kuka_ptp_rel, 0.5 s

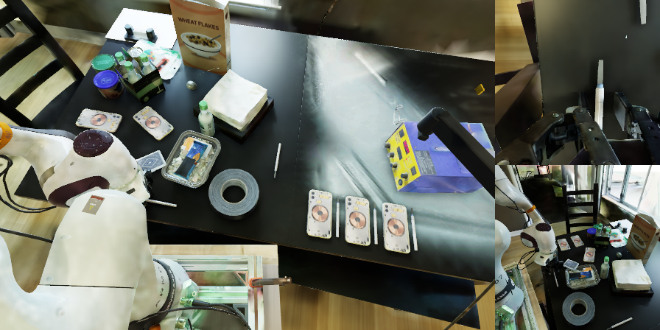R joints 88 39 -41 -157 106 155 48, 259 97 12, 0 -1 -100, 98 -19 0, 32. Camera -10 -188 809, 44 -3 -90, 0 -100 4

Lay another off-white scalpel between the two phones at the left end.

PTP_REL {A1 -0.13, A2 0.33, A3 0.09, A4 0.15, A5 0.29, A6 -0.06, A7 -0.35}
GRIP(0.0)
